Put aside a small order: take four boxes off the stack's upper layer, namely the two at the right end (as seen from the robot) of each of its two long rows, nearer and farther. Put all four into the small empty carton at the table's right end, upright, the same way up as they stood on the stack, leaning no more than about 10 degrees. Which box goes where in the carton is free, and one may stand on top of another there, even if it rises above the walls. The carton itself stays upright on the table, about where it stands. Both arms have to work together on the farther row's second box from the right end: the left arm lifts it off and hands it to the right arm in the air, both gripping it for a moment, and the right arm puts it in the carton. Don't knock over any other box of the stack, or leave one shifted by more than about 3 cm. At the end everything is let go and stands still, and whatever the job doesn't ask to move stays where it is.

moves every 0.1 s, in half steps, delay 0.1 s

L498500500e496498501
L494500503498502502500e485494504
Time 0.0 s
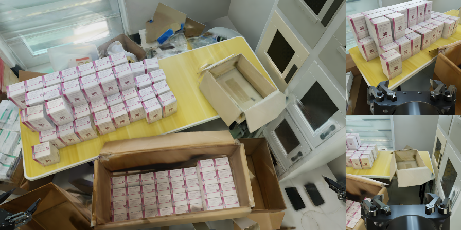C562 R606678303461556573589503545088e612652163 L386716295523559577595503469088e410676157

L485502504496506501500e468484510
L477502507494508503500e452476516
L467500510490508503500e440468525
L464496516489510505500e429460533
L457492523487512506500e422452543
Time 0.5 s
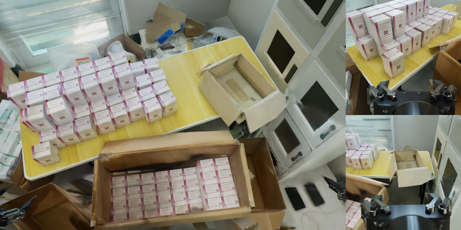C562 R606678303461556573589503545088e612652163 L382716298527564572593503463088e400670161

L454488529485514506500e415442554
L449478538487514508500e413434564
L450472546485516508500e416426576
L455464557485516508500e418420589
L459456567485516510500e427416600
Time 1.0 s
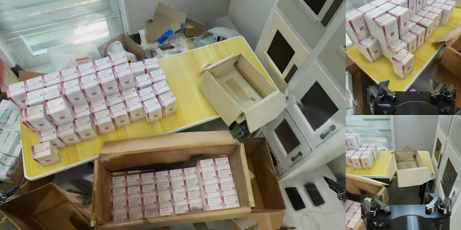C562 R606678303461556573589503545088e612652163 L371711307532574560586503450088e379654178

L470450577485516510500e436412611
L483440591487518510500e446410622
L496436598489518511500e462410630
L511432606489518511500e477410636
L528430610489518511500e492414642
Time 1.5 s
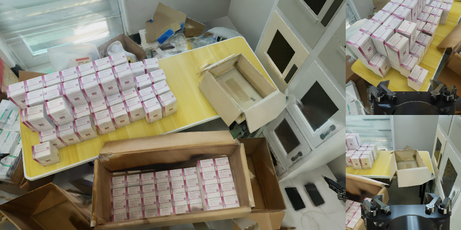C562 R606678303461556573589503545088e612652163 L368696330534583545577504436088e366632208

L550430617491518509500e508420644
L562428615493518509500e523424640
L580430615493518507500e537430638
L595436609493518505500e550438633
L606444600495518505500e559448622
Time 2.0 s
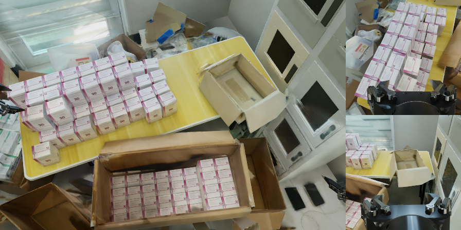C562 R606678303461556573589503545088e612652163 L385677359534588532564503423088e370612244

L614450589497518506500e565456611
L619456579496516503500e570462599
L620462569496516501500e573470592
L614470557498514502500e569478577
L603476545498512502500e563482562
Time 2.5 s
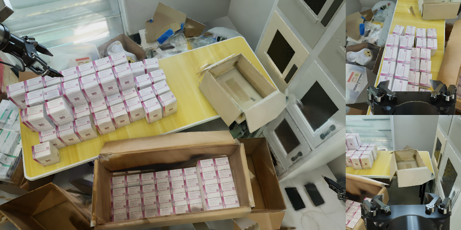C562 R606678303461556573589503545088e612652163 L415665379536590524551502414088e387602271

L593480534498512500500e558488552
L575486526498508500500e547492540
L552492519498506500500e535496529
L531496510e520498517
L512498503e505500505
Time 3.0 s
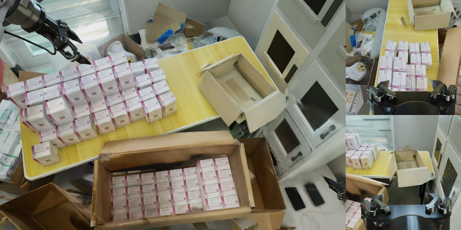C562 R606678303461556573589503545088e612652163 L435661386537591519543501410088e399599282

hold
hold
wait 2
L496550518502502502500e504522513
L494658550507506507500e513570538
L499746558507508509500e522610553
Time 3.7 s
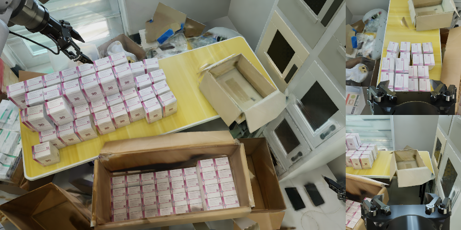C562 R606678303461556573589503545088e612652163 L435668390536591522542505409088e400602284

L506718531501508504500e521600543
L505604507e510548517
L497518506
L499494506
L504496502
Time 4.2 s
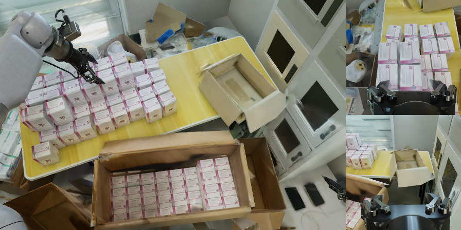C562 R606678303461556573589503545088e612652163 L435701396534591522538508408088e404617291

L506496501
L506496501
L504498502
hold
hold
hold
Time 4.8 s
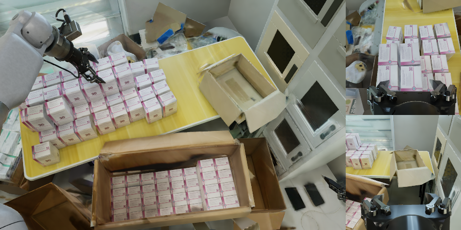C562 R606678303461556573589503545088e612652163 L435701397535591522538508408088e404617291

hold
L500502500500500500460
L502506502500500500460
L502512502500500500472
L500518500500500500491
L500520498
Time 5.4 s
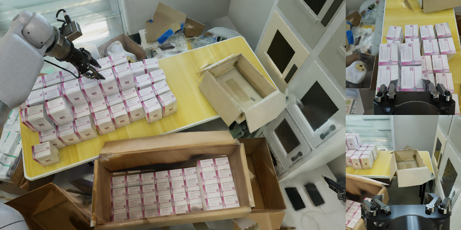C562 R606678303461556573589503545088e612652163 L435702397535591522538508408050e404617291

L500520498
L500514498
L499514496
L501512488
L504512480
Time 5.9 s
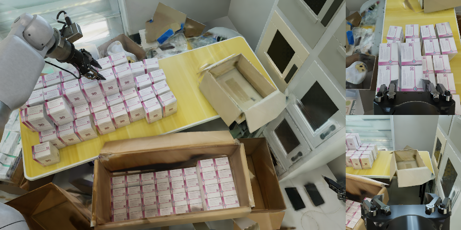C562 R606678303461556573589503545088e612652163 L436703397535591523538509408049e404618291

L509512475
L512514471
L512514471
L510516471
L507512479
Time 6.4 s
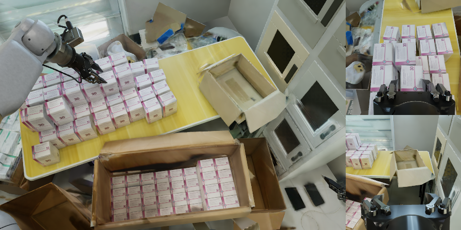C562 R606678303461556573589503545088e612652163 L437703393535591524538509408049e399616288

L504508486
L501506488498500502511
L502508484500500502511
L501506488500500502508
L501504492
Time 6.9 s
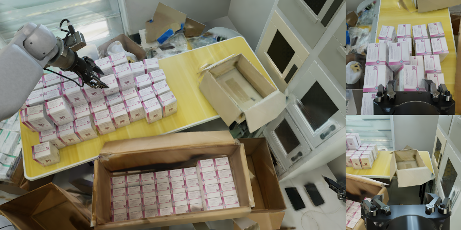C562 R606678303461556573589503545088e612652163 L439704390535591523538508408059e398616287

L496510503492500499500
L493518511485500494500
L487528523490498497500
L480534528
L484528516498498502478
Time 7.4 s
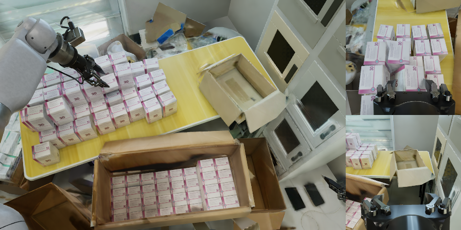C562 R606678303461556573589503545088e612652163 L439706393538591517538501407061e404619291

L487518510500498502477
L485514506500498504484
L488514500500498504492
L490500499500500504493
L490486497500500504494
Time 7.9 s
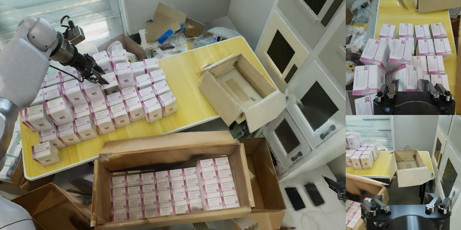C562 R606678303461556573589503545088e612652163 L438707395538591516538501407045e407621293

L491442495500498502494
L497402494
L500404500
L502428498
L500442496
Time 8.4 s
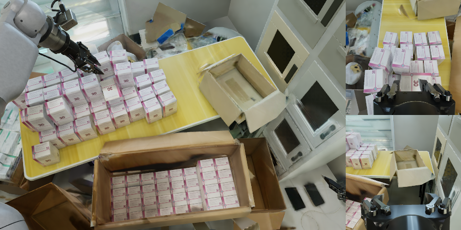C562 R606678303461556573589503545088e612652163 L437690394538591517539501408039e406613291

L500440496e512460498
L498464500e510472499
L494490499
L496502498
hold
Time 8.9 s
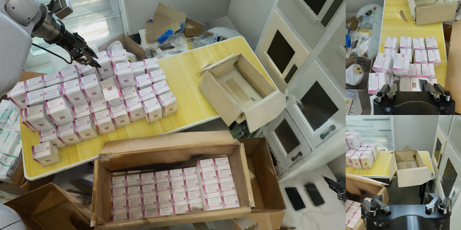C562 R606678303461556573589503545088e612652163 L437681393537591517539501408039e407607291

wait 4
L489510525505498505534
L476520547513496508534
L473528557517496508523
L471530557515496506506
L477530554517494506500
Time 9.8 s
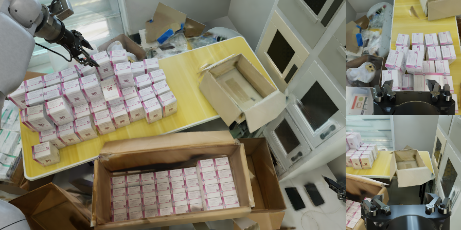C562 R606678303461556573589503545088e612652163 L433685402532591526540512409072e408610292

L478532546517492508500
L486528531513496506500
L491524525511498505500
L494516515508498503500
L497518508
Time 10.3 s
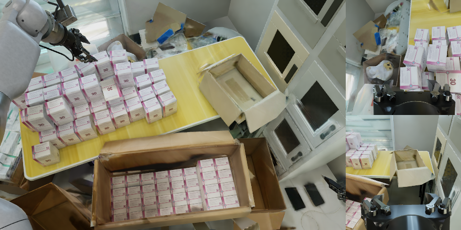C562 R606678303461556573589503545088e612652163 L428691413525588540543527414072e408614293

L497520508
L495518509
L499514508
L499512508
L499510506
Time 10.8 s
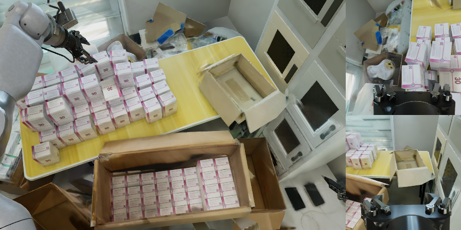C562 R606678303461556573589503545088e612652163 L427695414525588540543527414072e409616294

L501510504
L502512502
L502512500
L502506500
L504502500
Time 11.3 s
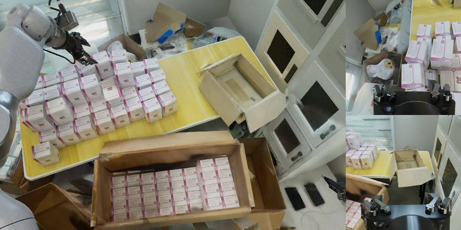C562 R606678303461556573589503545088e612652163 L426697415525588540543527414072e410618295

hold
hold
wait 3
L502510502
L501516504
L503526506
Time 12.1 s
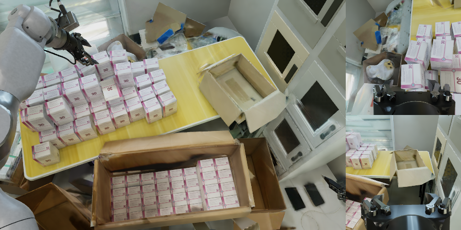C562 R606678303461556573589503545088e612652163 L427698415525588540543527414072e411619295

L505530507
L505534507
L503532506
L503530506
L503526504
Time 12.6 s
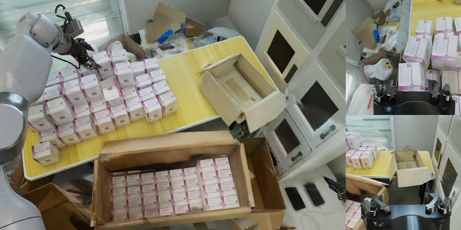C562 R606678303461556573589503545088e612652163 L428706416525588540543527414072e413624297

L503522504
L503518504
L501510504500500500466
L502502502500500500466
L500498502500500500477
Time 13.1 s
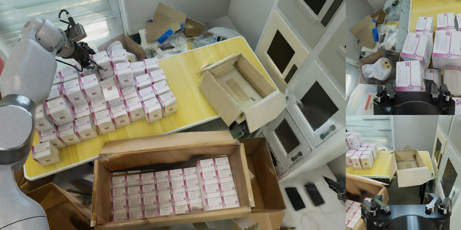C562 R606678303461556573589503545088e612652163 L428710417525588540543527414059e415627298

L502498500500500500483
L502500500500500500484
L502500500500500500484
L502486500
L502472498
L502444498
L498426500
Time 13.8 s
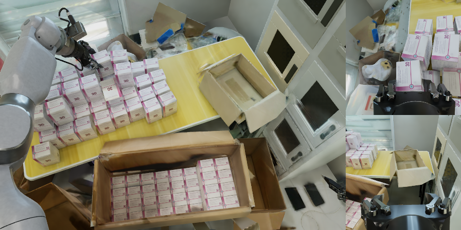C562 R606678303461556573589503545088e612652163 L429707417525588540543526414054e415625298

L498418502
L498420500
L498420500
L498420500
L498420500
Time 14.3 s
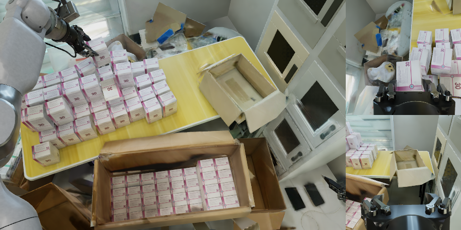C562 R606678303461556573589503545088e612652163 L429689416526588539543526414053e413615296

L498418500
L498448502
L496478503
L496498501
hold
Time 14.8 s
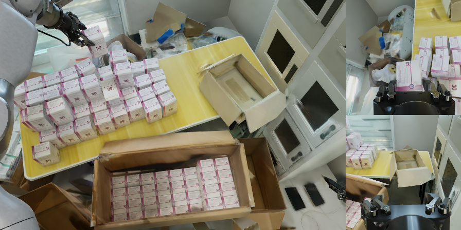C562 R606678303461556573589503545088e612652163 L429677416526588540543527414053e414610295

hold
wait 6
L529506492500512500490e500498500
L601520468500540500490e504498500
L682534432498572500490e508498503
L729534396498592500490e513498506
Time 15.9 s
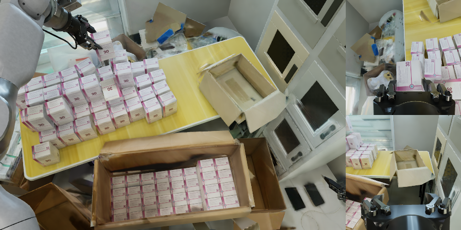C562 R606678303461556573589503545088e612652163 L441680411532588534525527407053e415610296

L728528371498598498490e515498506
L684520370500586498490e513498506
L610510411500554498490e506498503
L543502461500522498490e502500500
L509496495
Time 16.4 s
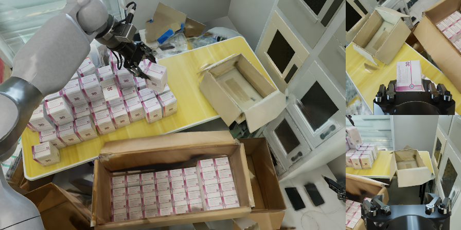C562 R606678303461556573589503545088e612652163 L484686385547588506462527411053e418610297

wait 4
R500500502e504500502
R495498509500498502500e511498509
R489496523500494502500e525494523
R484496534500490504500e538492537
R481496542500488504500e545488546
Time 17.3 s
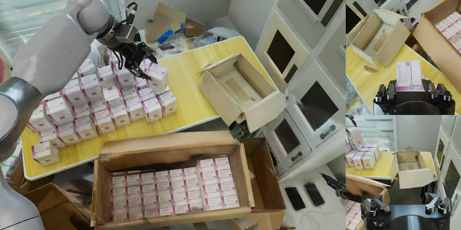C562 R605677306458556572588504548088e616650167 L484685385547588506461527412053e417609297

R475496551498488504500e551484557
R468494559497486506500e558480572
R460494563495482505500e558476584
R455496571493482505500e559470596
R448494576494482503500e555464608
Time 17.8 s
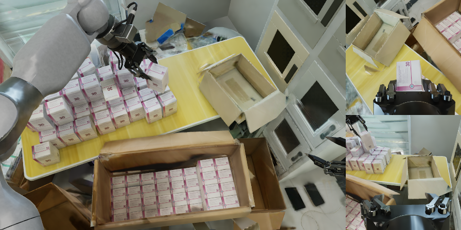C562 R595676321446555563580509560088e629645185 L484685385547588506461527412053e417609297

R442496577494480501500e550460615
R433496580492480501500e543454626
R427498582490480499500e531448635
R421500581490480497500e519444639
R415502580489482495500e504440644
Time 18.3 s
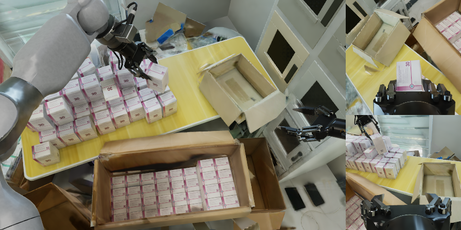C562 R577674341435559548567515573088e640633217 L484685385547588506461527412052e417609297

R410504575489482493500e490438644
R402504572489482491500e476434644
R404502571491484489500e461428638
R401504568494484487500e445430632
R401506562494486483500e432432625
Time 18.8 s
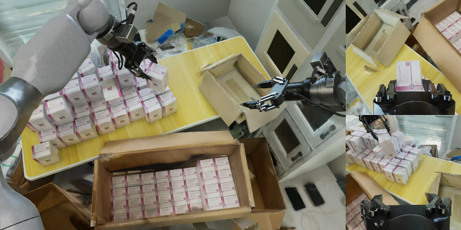C562 R551675360433568530555518582088e634616253 L484685385547588507461527412052e417609297

R398504558496486483500e421434615
R397504552498488484500e412438604
R402506546498490482500e406442591
R404504540500490482500e401448580
R407502537502490484500e401452568
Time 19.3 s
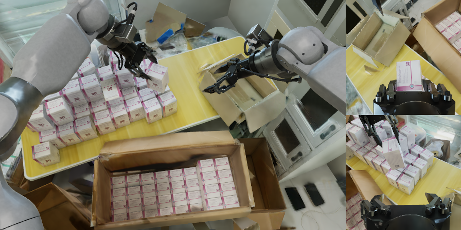C562 R523676372441578520546513588088e613600281 L484685385547588507461527412052e417609297

R413502531502490484500e402458556
R418500528504492484500e406464545
R425500521506494487500e415470534
R435502516505494489500e424474525
R444500513503494490500e433480520
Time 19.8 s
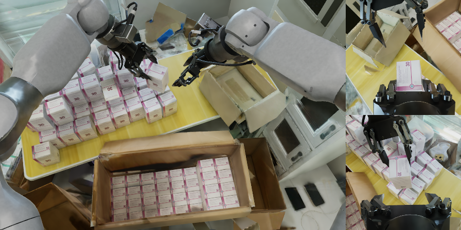C562 R500677378450585517540505592088e589591294 L484685385547588507461527412052e417609297

R456498513503496492500e446486513
R469498508e463490507
R483500506502500498500e479494503
R495500505e492496501
hold
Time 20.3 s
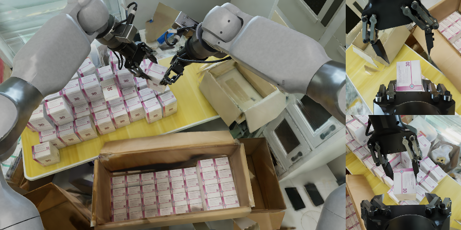C562 R491677379453587518538501593088e578588297 L484685385547588507461527412052e417609297

hold
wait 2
R492506503500500498488
R485512506500500498488
R488512502500500500491
R494512503500500500488e474484499
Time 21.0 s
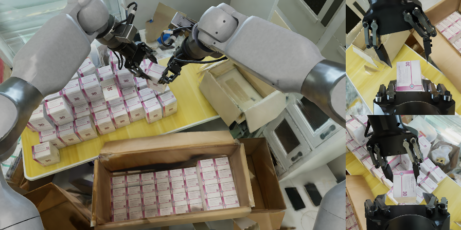C562 R490679380454587518537500593078e576588298 L484685385547588507461527412052e417609297

R492512503500500500489e468480498
R498512504500500498493
R500510504
R498510504
R494510501e484494500
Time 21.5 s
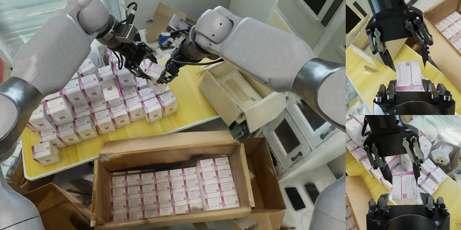C562 R488681381454587518538500593067e572586298 L484685385547588507461527412052e417609297

R494510501e482492500
R500508502
R502502502500500500471
R500500500500500500471
R500502500500500500481
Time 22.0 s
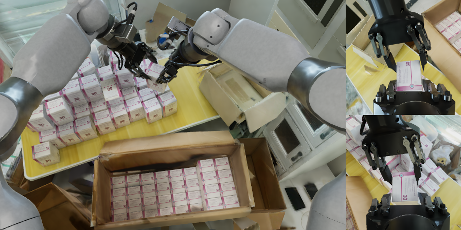C562 R487682381454587518538500593054e569586298 L484685385547588506461527412052e417609297

R500502498500500500488
R500502498500500500488
R500502498500500500488
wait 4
L500500500500500500521
L500500500500500500521
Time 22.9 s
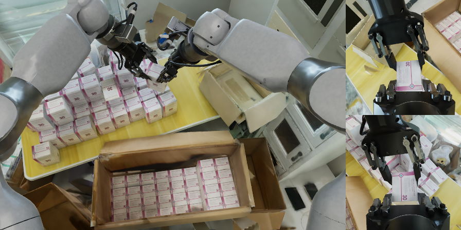C562 R487683381454587519538500593051e569585298 L484685385547588507461527412054e417609297

L500500500500500500516
hold
hold
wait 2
L484472498
L468444496
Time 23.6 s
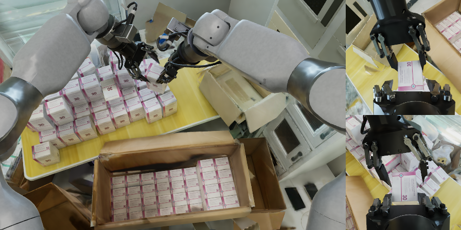C562 R487683381454587518537500593051e569586298 L484684385547588506461527412072e417609297

L473454503
L489482505
hold
L500504498
L500504498
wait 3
L490500499498496500500e492500497
L458490501497482496500e466498482
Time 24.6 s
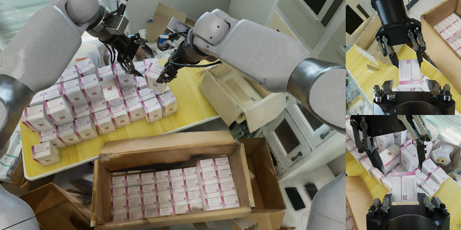C562 R487683381454587519538500593051e569586298 L480678385547588507462527412072e414606294

L413478503493464489500e428496461
L373466500492450485500e401496437
L350462489490442481500e386498415
L340464474489438478500e382504397
L336472459487436478500e386512383
